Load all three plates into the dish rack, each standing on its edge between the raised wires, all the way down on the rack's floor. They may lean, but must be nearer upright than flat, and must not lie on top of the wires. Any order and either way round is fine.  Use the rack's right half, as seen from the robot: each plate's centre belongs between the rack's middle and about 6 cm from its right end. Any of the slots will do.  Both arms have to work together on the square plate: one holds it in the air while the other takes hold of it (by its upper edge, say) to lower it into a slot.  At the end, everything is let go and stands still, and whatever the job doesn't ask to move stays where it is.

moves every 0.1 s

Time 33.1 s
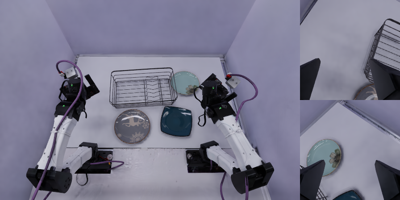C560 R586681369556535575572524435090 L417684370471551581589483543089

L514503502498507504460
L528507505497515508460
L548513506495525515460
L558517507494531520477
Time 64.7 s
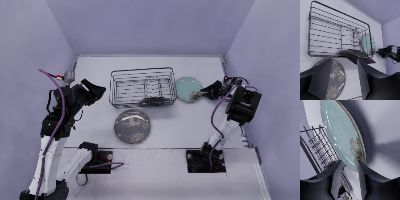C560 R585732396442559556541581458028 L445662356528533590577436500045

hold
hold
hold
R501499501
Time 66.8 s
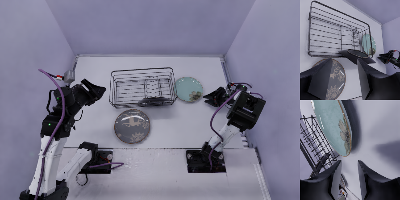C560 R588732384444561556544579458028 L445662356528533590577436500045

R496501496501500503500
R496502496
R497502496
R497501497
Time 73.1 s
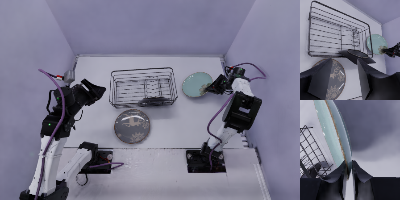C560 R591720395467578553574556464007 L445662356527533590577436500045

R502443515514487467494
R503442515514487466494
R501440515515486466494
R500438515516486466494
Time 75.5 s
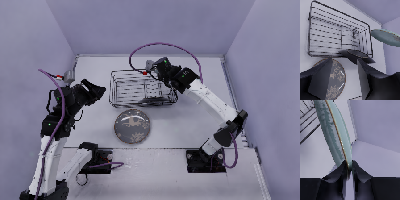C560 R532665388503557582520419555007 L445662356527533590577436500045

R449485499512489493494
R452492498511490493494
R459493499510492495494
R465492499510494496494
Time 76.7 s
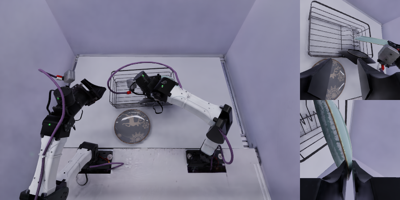C560 R510674381493560580487420559007 L445662356527533590577436500045

R498479509511505506494
R497481508509504506494
R497485506507503505494
R498490503504502504494
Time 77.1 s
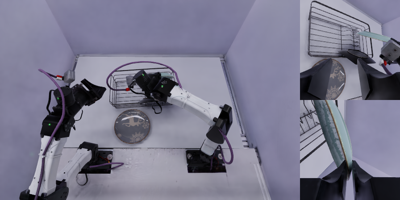C560 R509670384494552585493415552007 L445662356527533590577436500045

R499493501502500502494
R499496500
R499497500
R499498499
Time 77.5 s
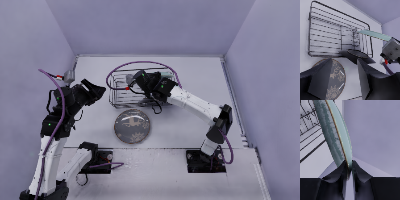C560 R509669384494551586494414551007 L445662356527533590577436500045

R499498499
hold
hold
hold
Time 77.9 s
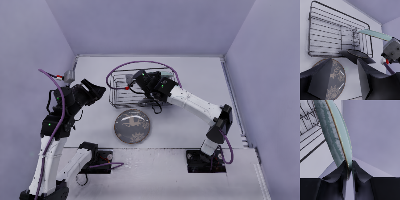C560 R509668384494551586494414550007 L445662356527533590577436500045

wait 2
R495511496497499500494
R489522492494499500494
R487533493494499500494
R487544494493500499494
R491552499493501499494
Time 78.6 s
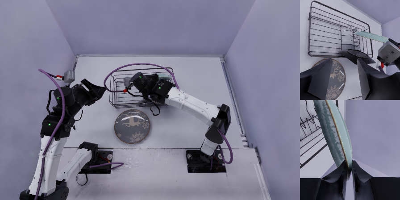C560 R506672382493553585493415552007 L445662356527533590577436500045

R495556502494501499494
R496553506494501500494
R497547509494501501494
R497538514492501502494
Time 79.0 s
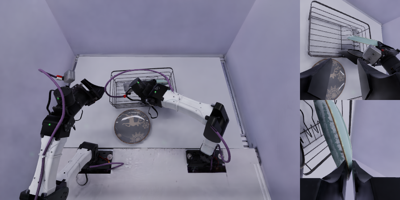C560 R504684383493556582490418556007 L445662356527533590577436500045

R498533516490501502494
R501529514491502501494
R501524513491502501494
R500518509492501501494
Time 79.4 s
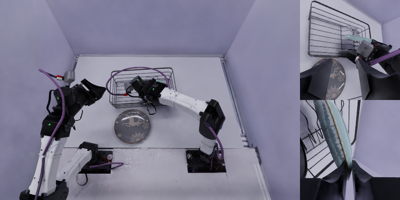C560 R504690387494561579490421561007 L445662356527533590577436500045

R501515508492501501494
R501514506493501501494
R503516506493502500494
R505517507493502500494
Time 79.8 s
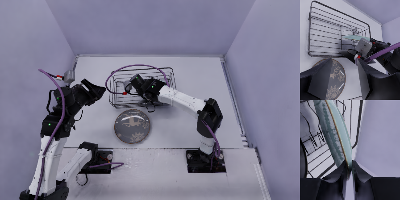C560 R503691388493564576490423563007 L445662356527533590577436500045

R505518508493502500494
R505516506494502500494
R505514505495502500494
R504511503495502500494
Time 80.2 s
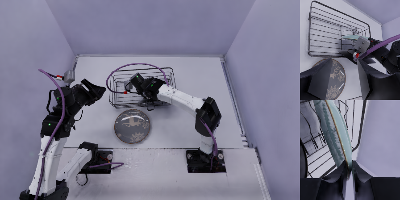C560 R503693390493566575490425565007 L445662356527533590577436500045

R504510502496502500494
R504509502496502500494
R505510501496502500494
R505510501497502500494
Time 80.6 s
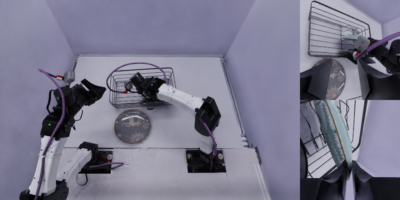C560 R503694390493567574491426567007 L445662356527533590577436500045

R503508500497501500494
R501504499
R500503498
R500502499
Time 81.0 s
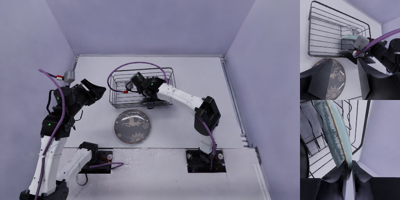C560 R504695390494568573492427568007 L445662356527533590577436500045

hold
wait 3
R500501499500500500522
R500501499500500500522
R500501499500500500521
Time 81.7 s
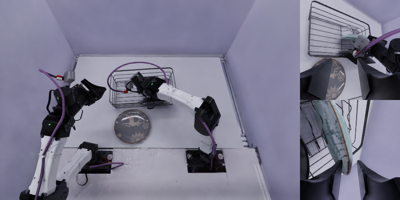C560 R504695391494568573492427568027 L445662356527533590577436500045

hold
R502502499
R502502499
R502502499
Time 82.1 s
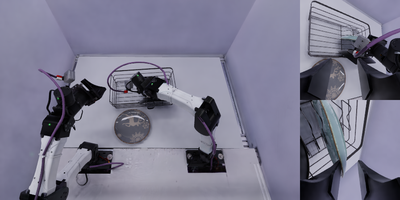C560 R504695391493568573493427568028 L445662356527533590577436500045

R502501493
R503500488
R504497480
R506494472
R505483466
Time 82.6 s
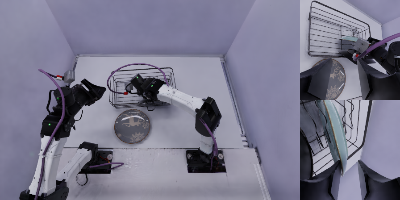C560 R504695387493568573492427568028 L445662356527533590577436500045

R505474464
R500466460502500502500
R495460456503500505500
R484467445504499507500
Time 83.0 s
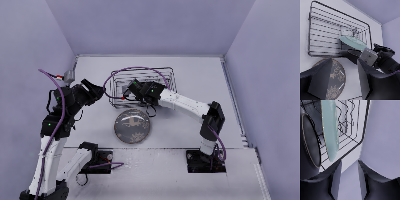C560 R501687376490567574493425566028 L445662356527533590577436500045

R478477438504499507500
R476504431502499504500
R477525429501499500500
R483544430500500496500
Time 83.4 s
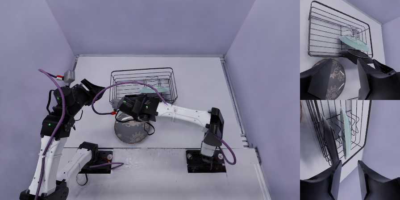C560 R490685355480563575494423563028 L445662356527533590577436500045

R488560431500500492500
R491570431500499490500
R493571430501499491500
R497569431503498494500
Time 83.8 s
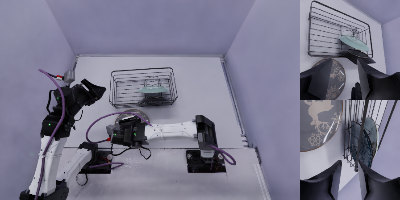C560 R483703332479565573486424564028 L445662356527533590577436500045

R499566433505498497500
R504565442506499499500
R505563450507501500500
R508555467507502501500
